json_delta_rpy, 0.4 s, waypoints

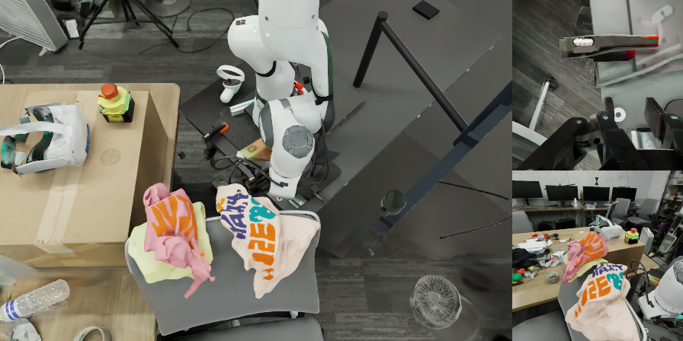R 173 209 69, -2 -18 -98, -100 8 1, 31. Camera 524 535 1093, -29 -35 -89, -76 65 0

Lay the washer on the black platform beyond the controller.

{"arm": {"position": {"x": 3.6, "y": 20.1, "z": -35.3}, "rotation": {"roll": 4.5, "pitch": -0.6, "yaw": 5.7}}}
